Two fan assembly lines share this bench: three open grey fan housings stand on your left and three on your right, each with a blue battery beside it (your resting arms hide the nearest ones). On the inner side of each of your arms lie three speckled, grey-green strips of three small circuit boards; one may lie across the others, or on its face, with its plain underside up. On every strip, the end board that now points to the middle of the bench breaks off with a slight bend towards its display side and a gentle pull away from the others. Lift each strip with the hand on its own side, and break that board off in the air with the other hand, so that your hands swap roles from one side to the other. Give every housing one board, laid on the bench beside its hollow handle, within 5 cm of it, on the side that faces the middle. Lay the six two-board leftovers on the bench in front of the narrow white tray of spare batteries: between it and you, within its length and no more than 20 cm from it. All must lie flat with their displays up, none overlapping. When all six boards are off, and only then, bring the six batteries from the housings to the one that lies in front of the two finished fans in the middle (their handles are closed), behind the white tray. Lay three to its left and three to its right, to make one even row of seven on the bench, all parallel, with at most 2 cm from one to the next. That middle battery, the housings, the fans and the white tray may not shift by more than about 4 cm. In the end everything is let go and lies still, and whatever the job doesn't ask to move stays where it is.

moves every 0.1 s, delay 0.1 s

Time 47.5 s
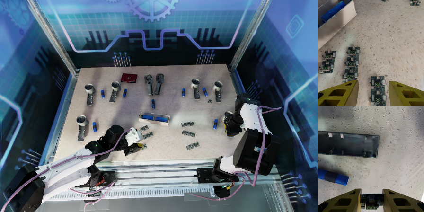C557 R591707342499600501501501400024 L476709333569564535543503410035

R498497503501498503490 L502518530496501502500
R498497502 L506501516500502498500
R499497502 L511488513504503495500
R499497502 L512485508504503495500
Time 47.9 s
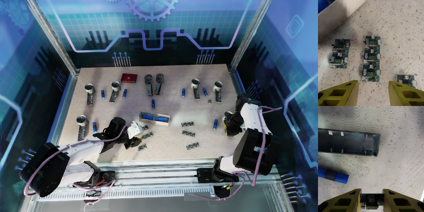C557 R591707342497600501502501400024 L474718338564571530544498410035

R500498501 L510488506503503496500
L509489505503503496500
L508490505502503497500
L507492504502502497500
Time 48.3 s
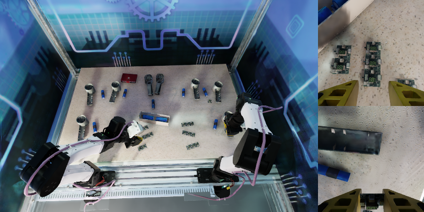C557 R590706342497600502503502400024 L475717339565569531543500410035

L504495503
hold
hold
hold
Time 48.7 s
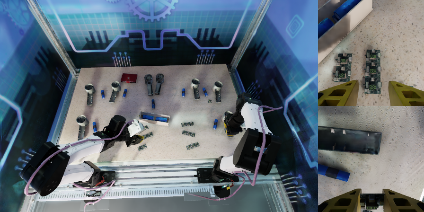C557 R590706342496600502503502400024 L477715340567567531542500409035

hold
R502511509503506499490 L505507506502500499500
R505521517505511498490 L511512512505501497500
R504533518506513498490 L509518509504501498500
R502543514504512498490 L504518503502501499500
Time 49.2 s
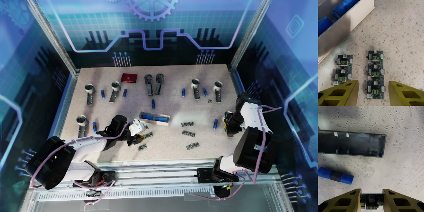C557 R591710345497600503497503400024 L478719343568567531542500409035

R499543507502508499490 L500514497
R499539505502504499490 L498516493
R498530503502502499490 L496518491
R497524500501501499490 L495518491498500501500
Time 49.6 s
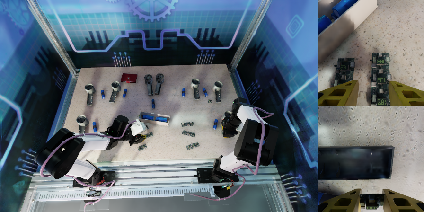C557 R591720344497600502492501400024 L479722344569565532541502409035

R497515499 L495515490497500502500
R496511498500501500490 L495512490497500502500
R496508498 L495510490497500502500
R496508498 L495510490497500502500
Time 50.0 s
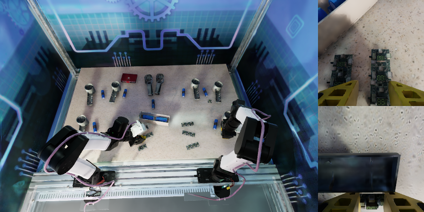C557 R591723344497600502491502400024 L479724344568565532541502409035

R496507498500501500514 L495510490497500502500
R496507498500501500508 L495510490497500502500
R493491489496501501500 L495510490497500502500
R492475480492502503500 L496508491497500502500
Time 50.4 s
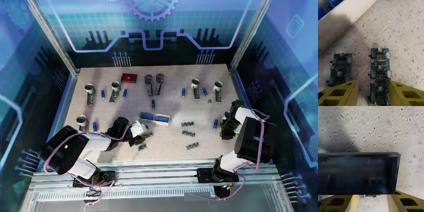C557 R591724344497600502491501400033 L479724344568565532541502409035

R490454484493502503500 L496508492497500502500
R490436492497503502500 L496508493497500502500
R471439505501498502500 L496507494497500502493
R451450509502493504500 L496507494496500503493
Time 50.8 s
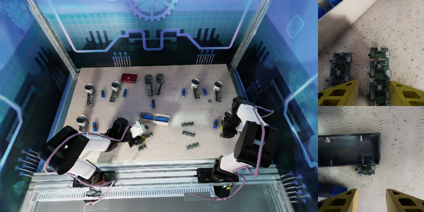C557 R588710345497600501490500400032 L479724343569565532541502409032

R431469508500489507500 L496507495497499503485
R425479509501489508500 L495506497497499503488
R424484509500488508520 L487503494492495507494
R424485510500488508520 L479500491488491511500
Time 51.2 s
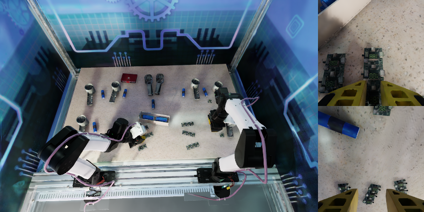C557 R567704348491600501508501400036 L479724342570564530539500408018

R424487511498487508510 L486472499491481509500
R424489511497486508500 L497445511498472504500
R424489511497486507500 L523444514505475497500
R425488510497485507500 L543453517510479492500
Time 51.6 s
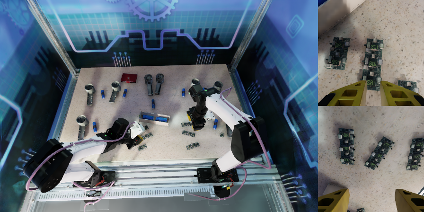C557 R540703351485599497528501404051 L476718339560573534552498414018

R424488510497485507500 L534476511506488494500
R424488510496484508500 L522482511505494494500
R430493501496484507500 L516472518508496491500
R437498491496483507500 L516469519508497490500
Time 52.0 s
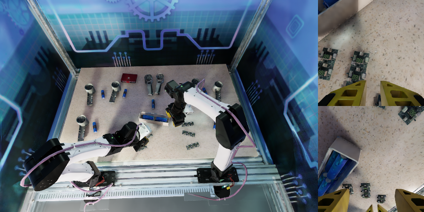C557 R510701356478597492548503413051 L483717336554575537557499418018

R457502483495486504500 L517469519508498490500
R471502483496489503500 L517469518508498490500
R487499490497494502500 L517469518508498490500
R494496495499496502500 L517469518508498490500
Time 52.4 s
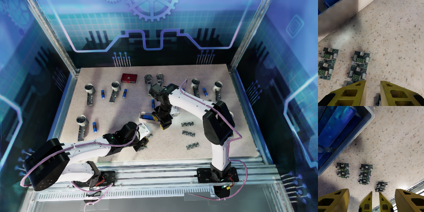C557 R499704350477596486558501419051 L483717336555575537557499418018

R497495499 L515472517508498491500
R498495500 L511479513507498492500
R498495500 L506486508505498495500
R498495500 L503491505503499497500
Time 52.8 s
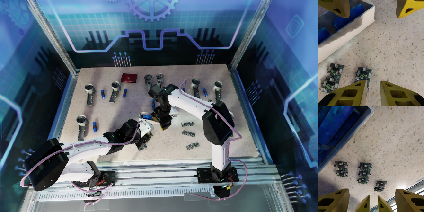C557 R499704350477596485558501419051 L486712340558570542558500419018

R498495500 L501494503
R499496500 L501496501
R501498499 L501498500
R502500498
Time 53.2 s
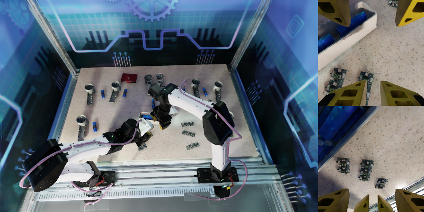C557 R498702350476596485560503420051 L487710341559568544559501419018

hold
hold
hold
hold
